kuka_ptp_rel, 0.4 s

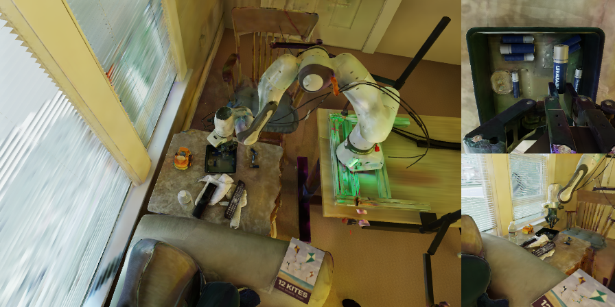R joints -22 51 20 -104 -32 150 -72, 620 -9 103, 0 1 -100, -100 -4 0, 14. Camera 519 729 1494, 5 -46 -89, -100 -10 0

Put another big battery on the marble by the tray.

PTP_REL {A1 0.17, A2 -0.04, A3 -0.17, A4 0.05, A5 0.22, A6 0.04, A7 -0.15}
GRIP(0.0)
